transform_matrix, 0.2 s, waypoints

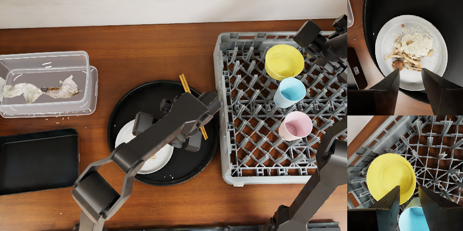R 461 -379 217, 38 4 -92, -60 -75 -28, 24. L 277 59 116, 14 40 -91, -17 -89 -42, 29. Camera 28 24 905, 37 -1 -93, -3 -100 0
right matrix: 0.707 -0.598 0.378 0.461 -0.659 -0.751 0.044 -0.379 0.258 -0.281 -0.925 0.217; gripper: 0.024
left matrix: 0.976 -0.168 0.142 0.277 -0.211 -0.893 0.397 0.059 0.060 -0.418 -0.907 0.116; gripper: 0.029

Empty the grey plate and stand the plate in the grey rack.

right matrix: 0.707 -0.598 0.378 0.461 -0.659 -0.751 0.045 -0.379 0.257 -0.280 -0.925 0.217
left matrix: 0.944 -0.294 0.151 0.249 -0.330 -0.857 0.396 0.016 0.014 -0.424 -0.906 0.098; gripper: 0.030
